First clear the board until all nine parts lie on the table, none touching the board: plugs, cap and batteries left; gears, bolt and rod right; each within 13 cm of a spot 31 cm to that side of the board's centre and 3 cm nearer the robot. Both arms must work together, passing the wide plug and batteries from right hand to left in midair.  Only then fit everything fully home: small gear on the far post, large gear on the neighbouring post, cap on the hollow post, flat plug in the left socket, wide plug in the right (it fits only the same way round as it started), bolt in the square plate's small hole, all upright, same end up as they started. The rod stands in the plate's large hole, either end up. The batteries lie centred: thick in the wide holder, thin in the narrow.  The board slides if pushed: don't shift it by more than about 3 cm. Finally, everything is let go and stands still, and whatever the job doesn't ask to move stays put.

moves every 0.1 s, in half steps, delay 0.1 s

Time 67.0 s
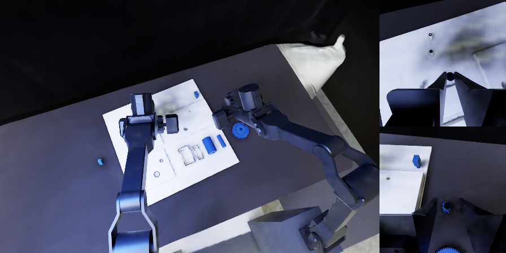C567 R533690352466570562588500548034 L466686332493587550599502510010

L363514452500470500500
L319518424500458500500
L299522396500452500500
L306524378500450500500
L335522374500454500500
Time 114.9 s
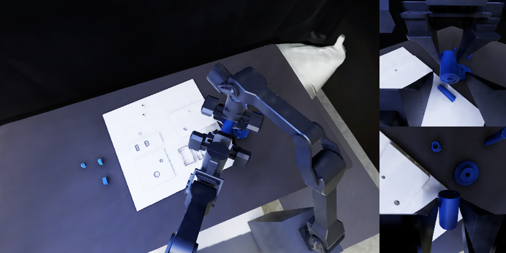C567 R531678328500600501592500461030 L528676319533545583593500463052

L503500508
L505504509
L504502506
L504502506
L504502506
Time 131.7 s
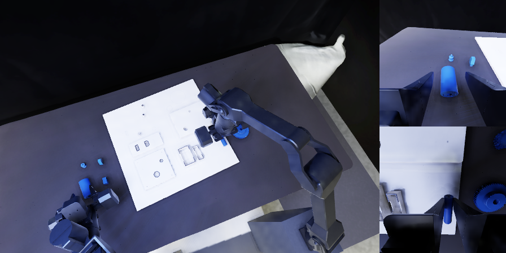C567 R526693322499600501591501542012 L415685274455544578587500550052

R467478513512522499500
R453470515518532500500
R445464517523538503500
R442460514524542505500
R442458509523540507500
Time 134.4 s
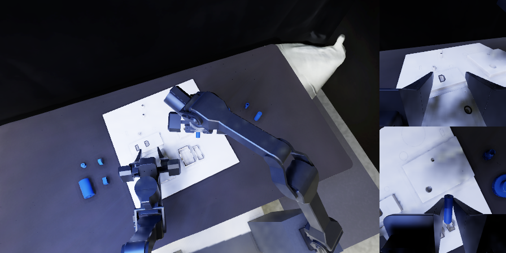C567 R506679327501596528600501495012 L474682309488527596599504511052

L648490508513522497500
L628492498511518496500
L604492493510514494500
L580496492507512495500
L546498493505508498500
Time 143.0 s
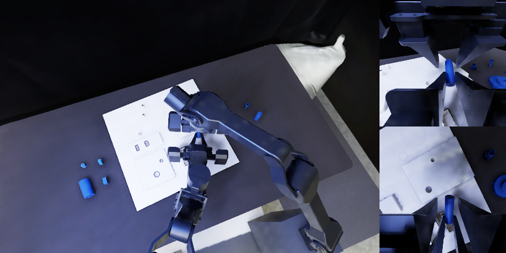C567 R506679327501596529600501495033 L507679320504519598600501496011

hold
R500496500 L501502498
R500492500 L499506497
R500490500 L500506496
R500492500 L500510496
R502492501 L500508496
R502492501 L500508496
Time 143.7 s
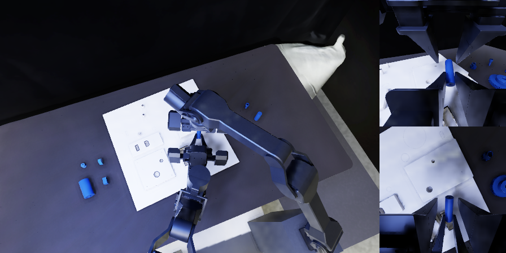C567 R506677327501596529600501495033 L507681319504518598600501496011

R500490500 L501508494
R500492500 L501510494
R500494500 L502508496
L499504497
hold
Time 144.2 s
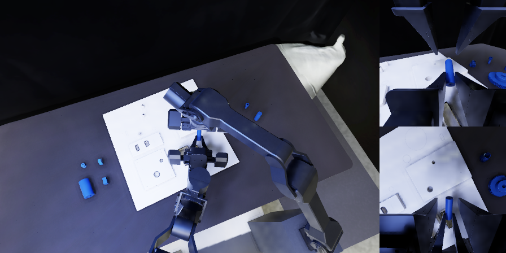C567 R506675327501596529600501495033 L507682318504518598600501495011

hold
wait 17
L493502501
L471502506499496502500
L439500506496490503500
L413500504495486502500
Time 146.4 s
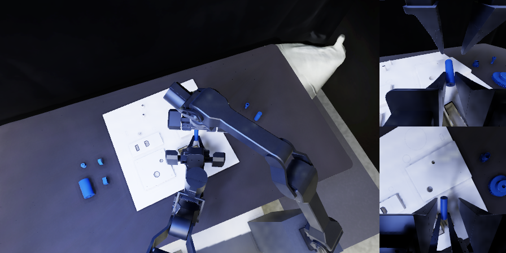C567 R506675327501596529600501495033 L503682318502519598600501498011

L386504502492482503500
L365502494491480505500
L346502482489476504500
L337506469487474503500
L329506454488472501500
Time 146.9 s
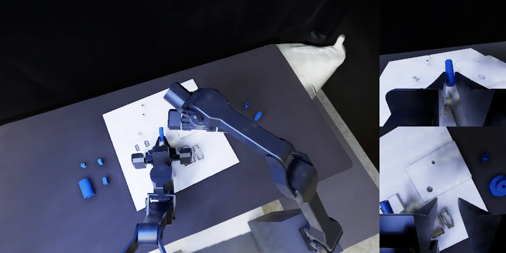C567 R506675327501596529600501495033 L471682316484526595599503515011

L332506437488472501500
L334506420487470498500
L347506409488470496500
L361508398489472495500
L375508392491474496500
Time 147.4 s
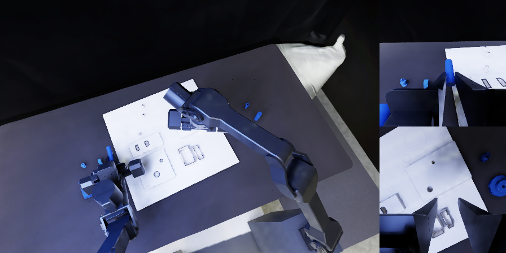C567 R506675327501596529600501495033 L431683298461536585592504540011

L393506391493474496500
L410506393494476495500
L429506400495478493500
L445506413496482494500
L461506430498486495500
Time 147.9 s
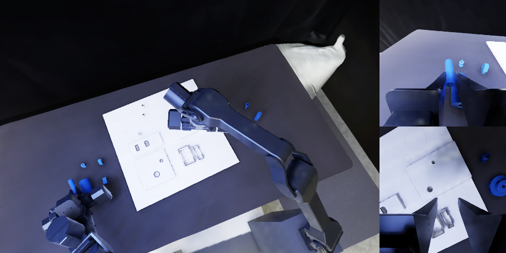C567 R506675327501596529600501495033 L406685270445543572580501560011

L471502446497488496500
L485502468498494499500
L496502489
hold
hold
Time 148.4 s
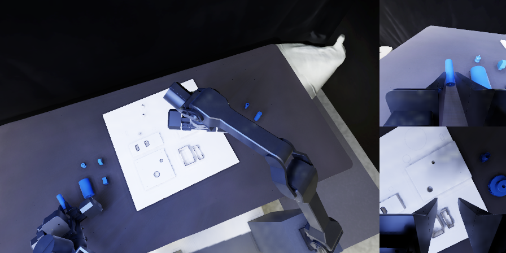C567 R506675327501596529600501495033 L403685263442544569577501564011

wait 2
L499512497
L496524498498498499500
L500532500
L502520501
L500520500
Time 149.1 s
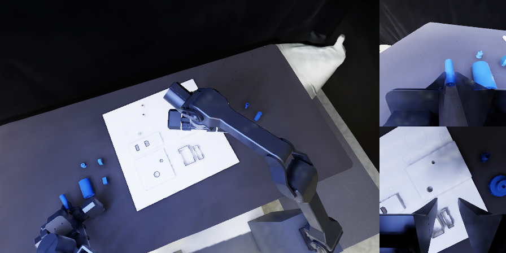C567 R506675327501596529600501495033 L403689263443545569577501564011

L500524500
L501532498
L500520500
L500512500
L500510500
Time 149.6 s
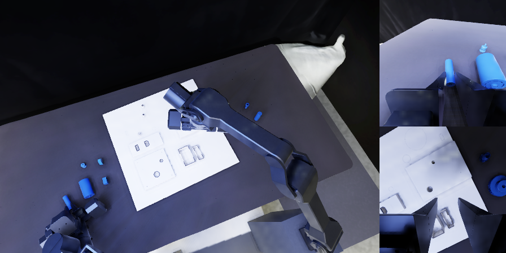C567 R506675327501596529600501495033 L403695263442545568577501564011

L500510500
L502510501
L502506501
hold
L500502500501500498523
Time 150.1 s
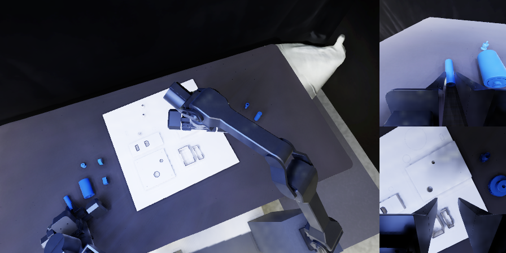C567 R506675327501596529600501495033 L402696263442544568577501564011

L500502500499500497523
L500500500500500500514
hold
hold
hold
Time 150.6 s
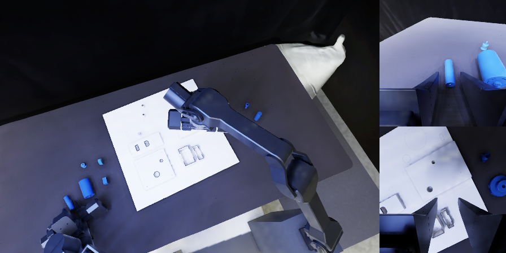C567 R506675327501596529600501495033 L402696263442544569577501564034

hold
L499488502
L500476500
L500470500
L500476500
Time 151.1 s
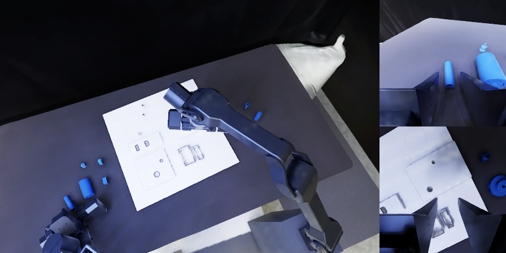C567 R506675327501596529600501495033 L403693263443545568577501564034

L500476500
L498472499
L499470502
L500476500
L500474500
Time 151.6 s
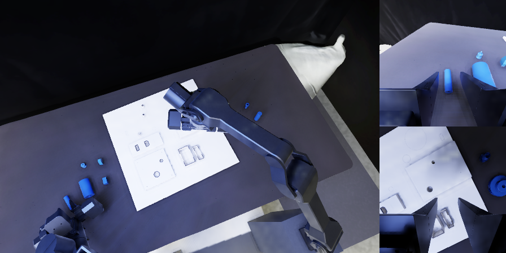C567 R506675327501596529600501495033 L403687263443545568577501564034

L500472500
L500470500
L498476499
L500488500
L498496499
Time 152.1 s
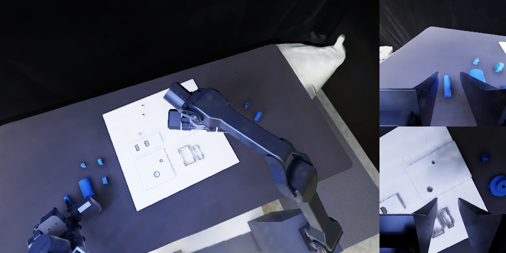C567 R506675327501596529600501495033 L403682263443545568577501564034

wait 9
R504502506
R514506518502496501500
R526512537504490502500
R541518552503486504500
R554522562504484504500
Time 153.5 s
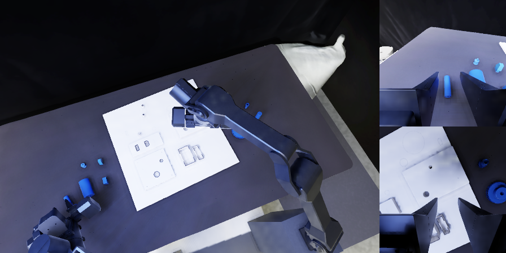C567 R511678333498595530600502500033 L403681263443545568577501564034

R569526568508482506500
R582526569511478505500
R591528565513478504500
R595526556517478502500
R597524548518478500500
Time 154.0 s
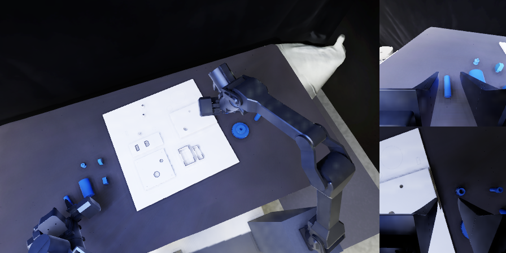C567 R529684348489593536599506516033 L403681263443545568577501564034

R595522538516478499500
R587518527516482499500
R573514518515486496500
R553512510513488497500
R530504506508492497500
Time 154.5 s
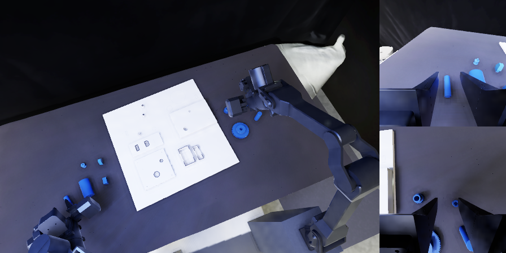C567 R551689355483587546595502531033 L403681263443545568577501564034

R513502502
hold
hold
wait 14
R498512499
R501520498
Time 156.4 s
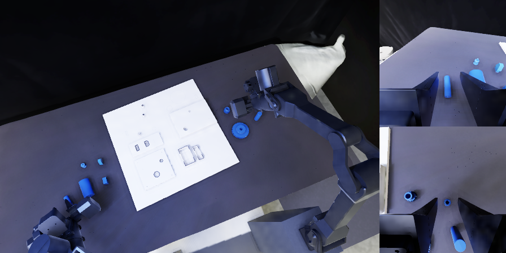C567 R553689355482586548594500534033 L403681263442545568577501564034

R501522498
R500518500
R500518500
R500512500
R500506500
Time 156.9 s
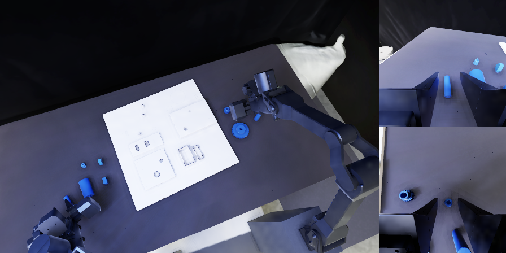C567 R553693355482586548594500534033 L403681263442545568577501564034

R500502500500500500495
R500500500500500500495
R501502498500500500492
R501502498500500500492
R500502500500500500492
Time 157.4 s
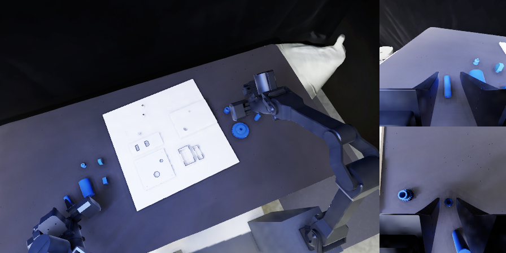C567 R553694355482586547594500534013 L403681263442545568577501564034

R499500502500500500495
R500500500500500500493
R500500500500500500495
hold
hold
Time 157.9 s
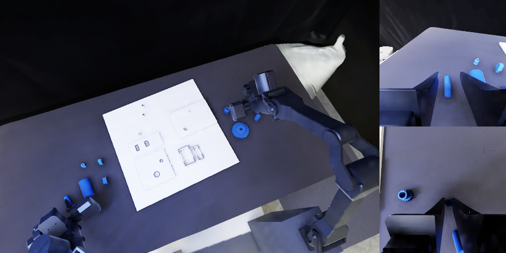C567 R553694355482586548594500534009 L403681263442545568577501564034

hold
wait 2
R500488500
R500476500
R501470498
R500468500
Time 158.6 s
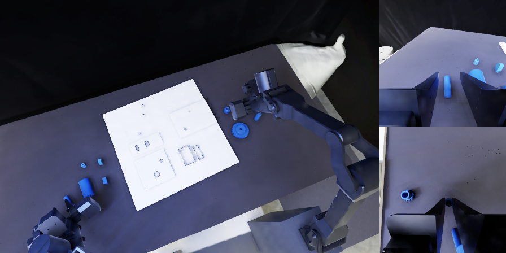C567 R553691355482586547594500534009 L403681263442545568577501564034

R500470500
R498472499
R500482500
R500494500
hold
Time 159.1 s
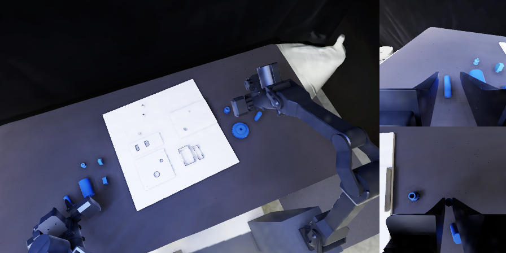C567 R553685355482586548594500534009 L403681263442545568577501564034

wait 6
R485498499500496500500
R445500489500486500500
R389498472502474501500
R342500449500462500500
R311502422500454500500
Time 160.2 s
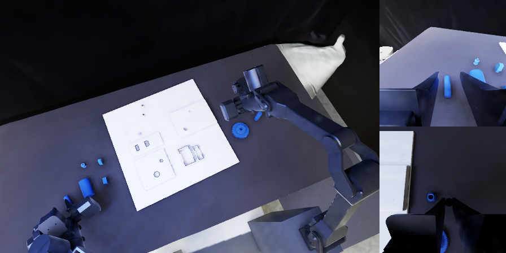C567 R534685350475586544587500549009 L402681263442545568577501564034

R297502396500450500500
R294502370500448500500
R309504350500448500500
R334504344500452500500
R367506354500458500500
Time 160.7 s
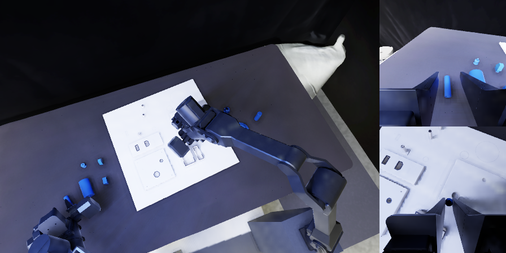C567 R490686320460586531561500579009 L402681263442545568577501564034

R405506380500468500500
R448504425500480500500
R479500470500492500500
R496498498
hold
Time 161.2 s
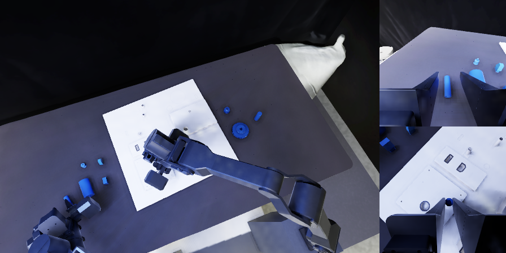C567 R473687300454586522544500590009 L402681263442545568577501564034

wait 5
R501504498
R502508496
R503512499
R500506500
hold
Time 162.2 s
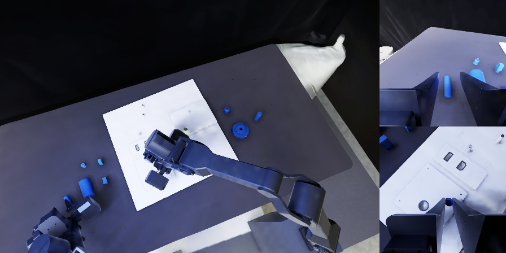C567 R474689300455586522544500590009 L402681263442545568577501564034

hold
R500504500
R502508501
R501504503
R500506500
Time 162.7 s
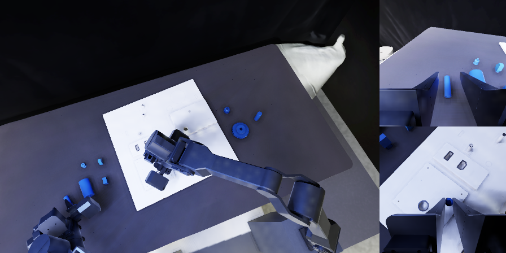C567 R474690299455586522544500590009 L402681263442545568577501564034

R500506500
R498506499
R500506500
R500508500
R500510500
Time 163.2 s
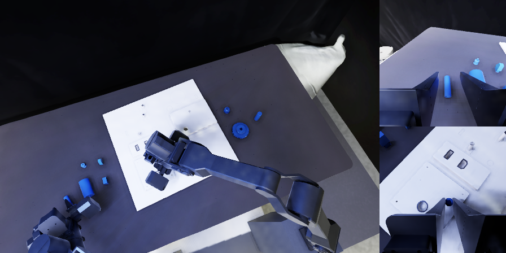C567 R473691300454586522544500590009 L402681263442545568577501564034

R500508500
R500508500
R500508500
R500504500
hold
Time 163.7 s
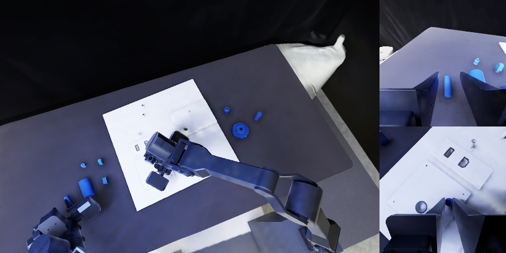C567 R473693300454586522544500590009 L402681263442545568577501564034

hold
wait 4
R500502500500500500516
R500502500500500500516
R500500500500500500511
hold
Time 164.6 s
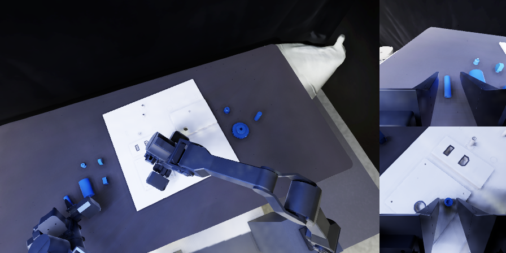C567 R474694300455586522544500590024 L402681263442545568577501564034

hold
hold
hold
hold
R500488500500500500513
R499476497499500502513
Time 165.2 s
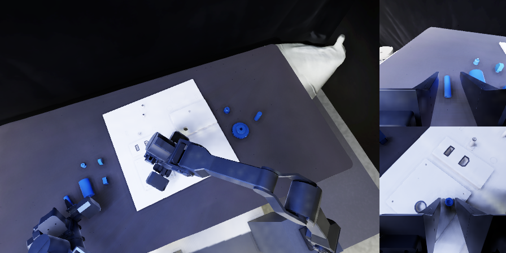C567 R474693300455586522544500590027 L402681263442545568577501564034

R499468502501500503505
R499472502
R501484503
R502494501
hold
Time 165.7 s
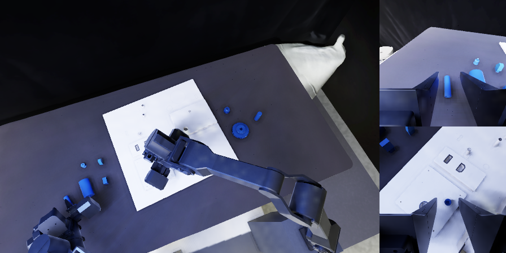C567 R473688300454586523544500590035 L402681263442545568577501564034

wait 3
R510500512498504499500
R537496543501512498500
R576490585501524498500
R620488615498534499500
R655486630500542500500
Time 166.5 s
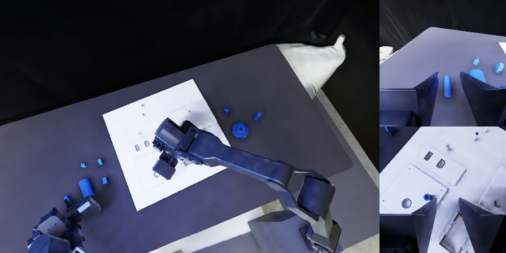C567 R484686311457586527554500584035 L402681263442545568577501564034

R684486629500548500500
R703488613500552500500
R712490591500552500500
R708494567500550500500
R692498541500546500500
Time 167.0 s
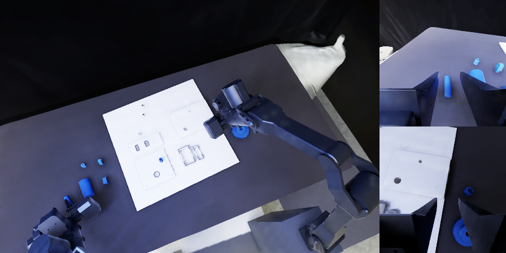C567 R537683341474586544587500550035 L402681263442545568577501564034

R662500520500538500500
R620502506500528500500
R571500501500518500500
R528500498500506500500
R504498500
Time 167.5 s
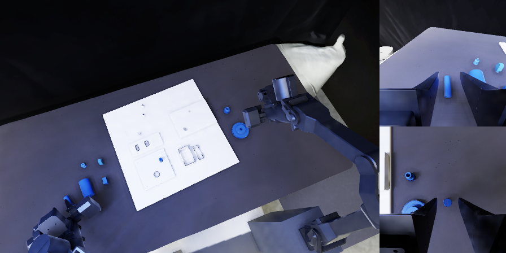C567 R562682343484586549595500530035 L402681263442545568577501564034

hold
hold
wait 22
R500512500
R500520500
R500526500
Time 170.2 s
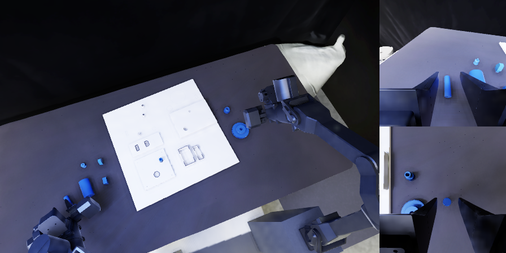C567 R562684343484586548595500531035 L402681263442545568577501564034

R500522500
R500520500
R500516500
R500512500
R500512500
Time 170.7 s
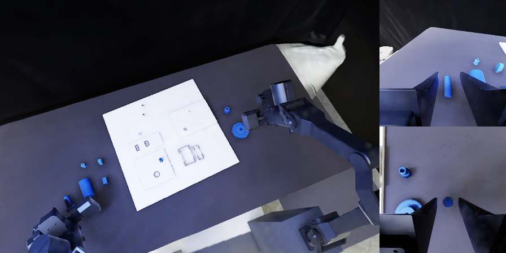C567 R562689343484586548595500531035 L402681263442545568577501564034

R500512500
R501512503
R502506501
R502504501
hold
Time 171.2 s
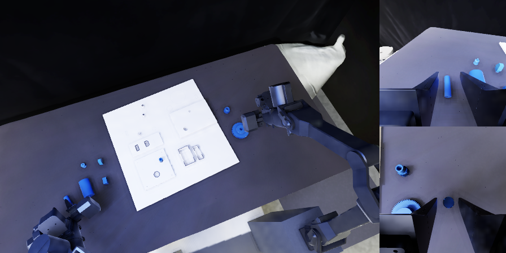C567 R562691343484586548595500531035 L402681263442545568577501564034

R499498502500502500495
R497498501500502500495
R502500501501500498492
R500498500500500500492
R500500500500500500492
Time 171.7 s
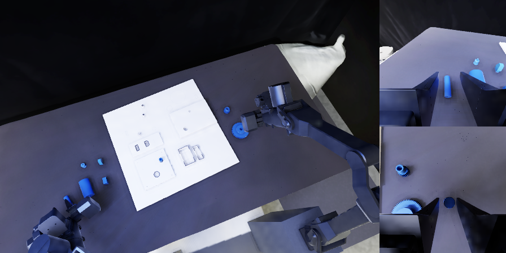C567 R562691343484586548595500531016 L402681263442545568577501564034

R499498502500500500493
R500500500500500500493
R498500499500500500494
R501502498500500500495
R500500500500500500495
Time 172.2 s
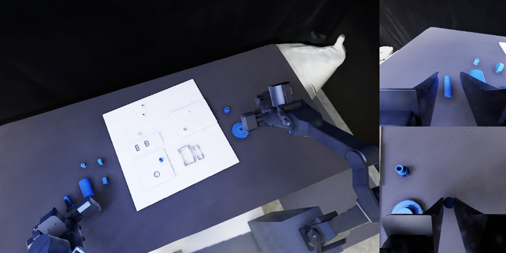C567 R562691343484586548595500531013 L402681263442545568577501564034

R501502498500500500506
R500486500
R500476500
R500470500
R500476500
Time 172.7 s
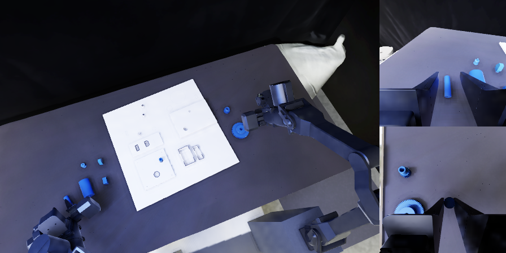C567 R562687343484586548595500531013 L402681263442545568577501564034

R500490500
hold
R499498502
hold
R487498500500496500500
R447492499500486500500
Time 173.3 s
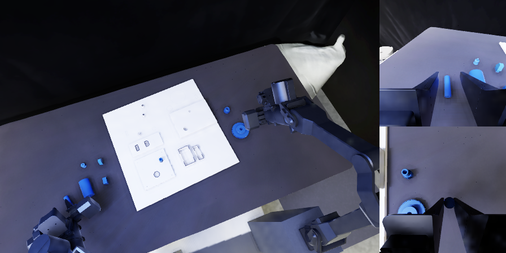C567 R562686343484586548595500531013 L403681263442545568577501564034

R394488493500474500500
R346484478500462500500
R310482455500454500500
R287482426500448500500
R279482396500444500500
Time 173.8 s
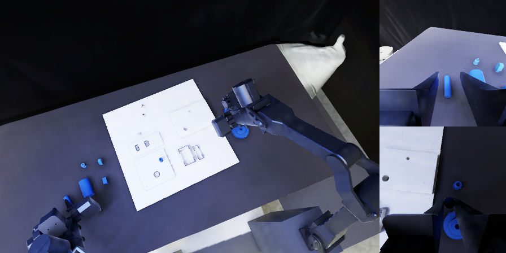C567 R522682334469586540579500561013 L403681263442545568577501564034

R285486367500442500500
R301484346500444500500
R331486341500450500500
R368492348500458500500
R408496379500468500500
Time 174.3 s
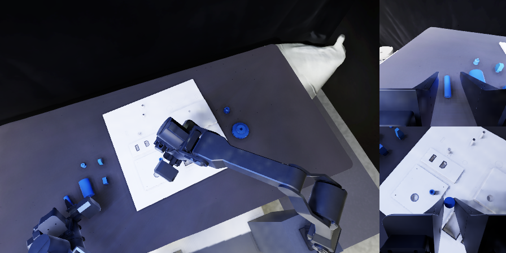C567 R477679297454586522544500590013 L403681263442545568577501564034

R449498423500480500500
R481500471499492502500
R496502494
hold
hold
